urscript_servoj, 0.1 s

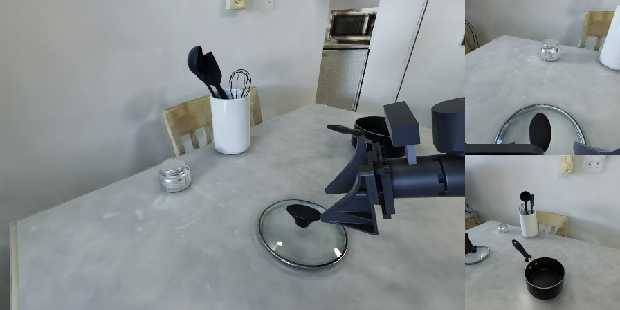R joints 17 114 58 36 -6 -2, 496 173 85, 86 38 -35, 40 -92 0, 73. Camera 377 489 360, 67 -56 -50, -66 -75 -4
servoj([0.3038, 1.9855, 1.0047, 0.6245, -0.1048, -0.0334])
rq_move(2)

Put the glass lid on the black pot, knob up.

servoj([0.3039, 1.9841, 0.9786, 0.6308, -0.1200, -0.0416])
